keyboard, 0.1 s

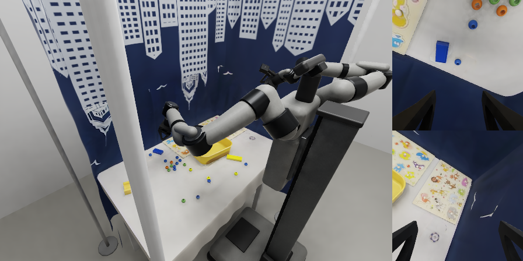R 356 381 1024, -56 61 56, 39 -41 83, 89. L -174 601 866, -34 93 10, -23 2 -97, 51. Camera 772, 0 55 84, 100 0 0

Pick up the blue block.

L> a7 f9 w8 e1 j1
